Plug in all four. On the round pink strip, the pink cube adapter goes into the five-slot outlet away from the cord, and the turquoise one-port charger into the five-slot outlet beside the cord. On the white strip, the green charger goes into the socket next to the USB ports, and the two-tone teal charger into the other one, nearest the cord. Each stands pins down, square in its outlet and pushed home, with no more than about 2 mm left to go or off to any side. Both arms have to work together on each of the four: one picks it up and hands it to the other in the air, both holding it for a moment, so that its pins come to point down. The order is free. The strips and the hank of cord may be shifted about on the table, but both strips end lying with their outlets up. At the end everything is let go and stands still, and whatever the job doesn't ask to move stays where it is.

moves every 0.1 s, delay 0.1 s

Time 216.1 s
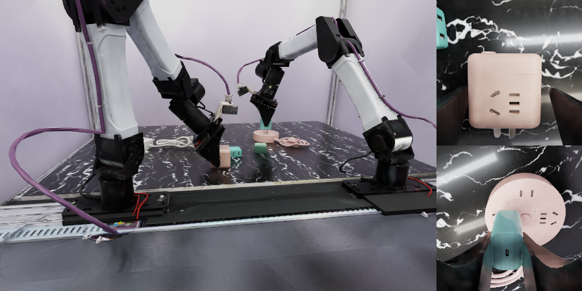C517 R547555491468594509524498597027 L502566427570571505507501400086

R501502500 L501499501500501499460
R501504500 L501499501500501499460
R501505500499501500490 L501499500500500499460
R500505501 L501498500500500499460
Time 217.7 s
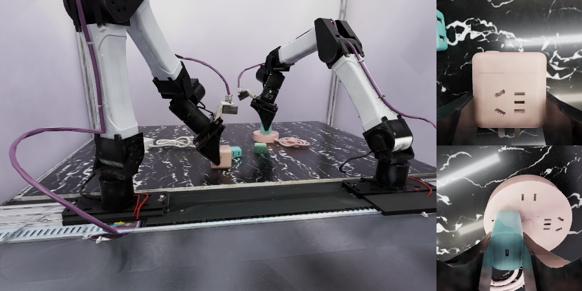C517 R547559491467594508524500597027 L503566427570571505507500400057

R507534488492499495490
R506529488492499496490
R505524490494499496490
R505521492495499497490
R504518493496499497490
R503516494497499498490
R503513495497499498490
R502511496498499498490
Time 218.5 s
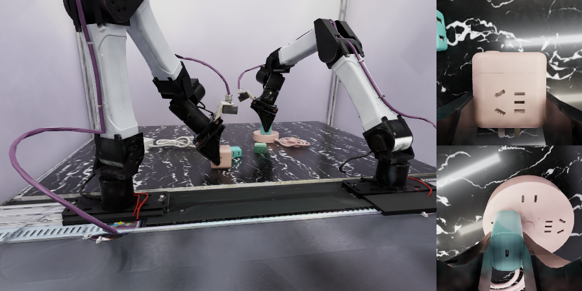C517 R547560491467594508524500597027 L503566427571571505507500400057

R501508498499499499490
R501507498
R501508498
R501508498
R501508498
R501508498
R501508498
R501508498
R501508498
R501508498
R501508498
R501508498
R501508498
R501508498
R501508498
R501504499499500499524 L501488501502500501490
R500500500500500500524 L501478502503500501490
R500500500500500500523 L502470505510498502490
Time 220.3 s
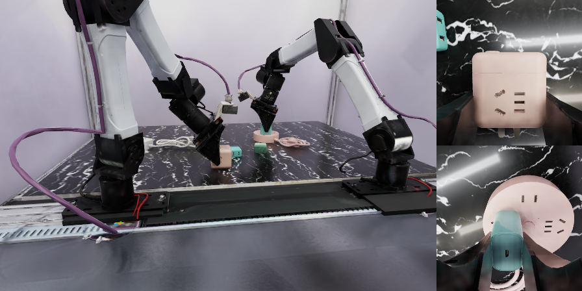C517 R547560491467594508524500597038 L503565426571571505507501400057

L503467510516497503490
L505468514521495505490
L504472517522494506490
R500488500 L503476521524492507490
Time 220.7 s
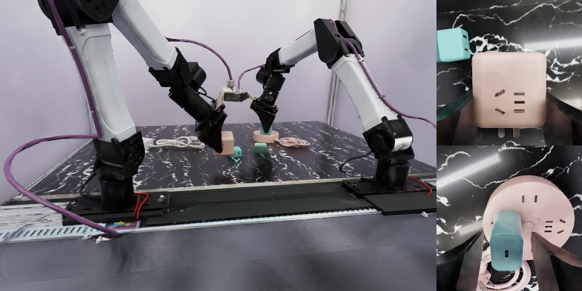C517 R547560491467594508524500597050 L505554428571568516506517402057

R501476499 L502478524525490507490
R500468496497505502529 L502478527526489506490
R500462494494511504529 L503475530528489505490
R500467488490517506520 L504472533529488504490
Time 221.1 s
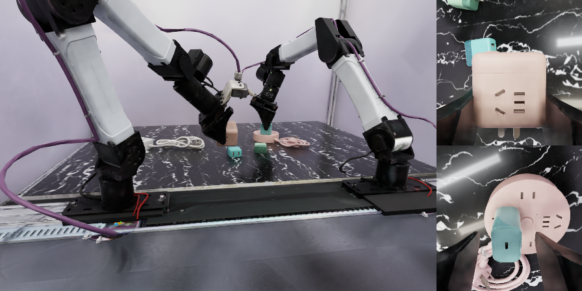C517 R547556491466594508526501597068 L507548431567566533507538408057

R502473484486521506500 L505469534530489504490
R501477481484523507500 L505466535531489504490
R499475481485524507500 L505464536533489504490
R497474482485524508500 L504463536534489503490
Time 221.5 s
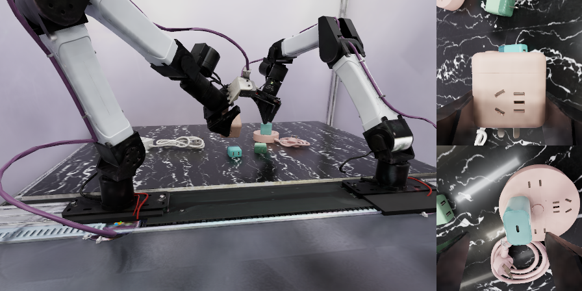C517 R547552488463593504543514589079 L509543436563559550510558419057

R496472482485524508500 L505462536534489503490
R495468482485524508500 L505461536534489503490
R495465482485524508500 L505461537534489503490
R493461480484524508500 L505463535534489503490
